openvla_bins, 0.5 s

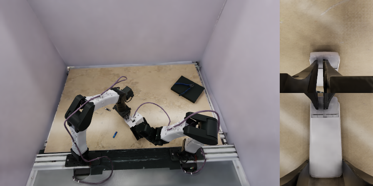R -15 235 961, -53 -16 83, 74 -56 36, 54. L -92 166 997, 1 57 82, 75 -55 37, 12. Camera 945, -2 -56 -83

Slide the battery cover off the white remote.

128 128 128 128 128 128 37 129 117 114 129 131 126 101
